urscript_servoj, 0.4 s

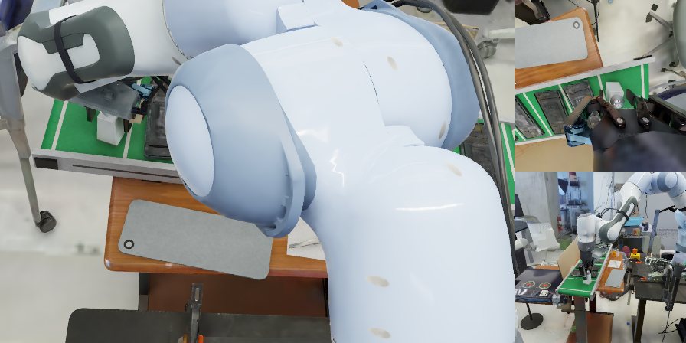R joints 15 42 8 -95 -9 136 47, 634 252 83, 0 0 -100, 34 94 0, 56. Camera 1 200 893, 54 -18 -82, -9 -98 15
servoj([0.2569, 0.7298, 0.1386, -1.6603, -0.1588, 2.3797, 0.8144])
rq_move(92)

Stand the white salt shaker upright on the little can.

servoj([0.2563, 0.7253, 0.1398, -1.6648, -0.1585, 2.3784, 0.8145])
